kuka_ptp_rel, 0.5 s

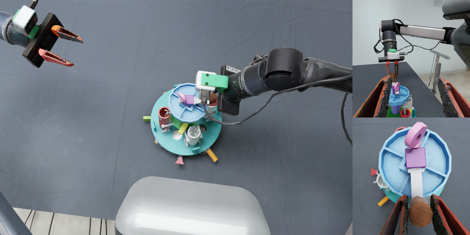R joints 49 149 -67 10 -62 -8, 419 -39 284, 1 50 -87, 100 -1 1, 21. L joints -38 129 -111 -96 90 93, 441 266 423, -31 -94 13, -95 31 1, 46. Camera 159 23 1027, 26 3 -96, 10 -99 0

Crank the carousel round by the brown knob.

R: PTP_REL {A1 0.37, A2 -0.21, A3 5.00, A4 -2.40, A5 0.72, A6 5.41}
R: GRIP(10.5)
L: GRIP(46.5)
